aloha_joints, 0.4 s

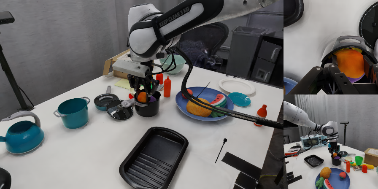R joints 18 47 -15 -75 13 121 86, 737 97 92, 0 1 -100, 99 10 0, 46. Camera 315 577 500, 57 -63 -53, -75 -66 -2
[0.320, 0.824, -0.270, -1.314, 0.225, 2.107, 1.495, 0.52]

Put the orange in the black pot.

[0.320, 0.824, -0.270, -1.314, 0.225, 2.107, 1.495, 0.77]
